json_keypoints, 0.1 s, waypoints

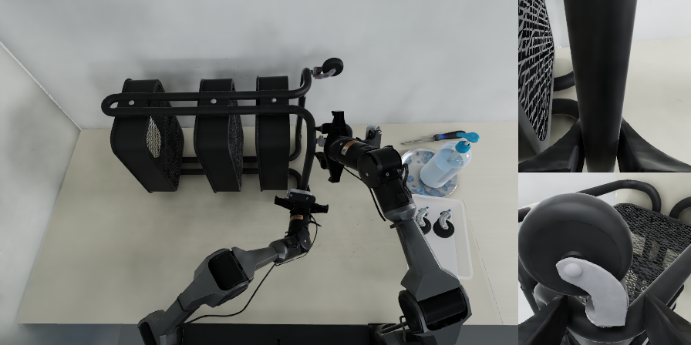R 438 -119 358, 65 35 -67, -72 0 -70, 59. L 431 -98 82, 92 -16 -36, -18 -98 -2, 23. Camera 12 4 1034, 45 4 -89, 1 -100 -4
{"right": {"points": [359.6, -161.8, 438.3, 466.0, -119.2, 385.4, 409.5, -119.4, 330.3]}, "left": {"points": [321.3, -78.2, 125.7, 427.4, -118.5, 81.5, 435.2, -76.6, 82.5]}}

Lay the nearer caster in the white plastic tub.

{"right": {"points": [361.4, -161.9, 440.1, 452.6, -119.2, 372.0, 424.5, -119.2, 345.4]}, "left": {"points": [321.6, -77.7, 126.2, 429.5, -107.4, 81.7, 433.2, -87.7, 82.2]}}
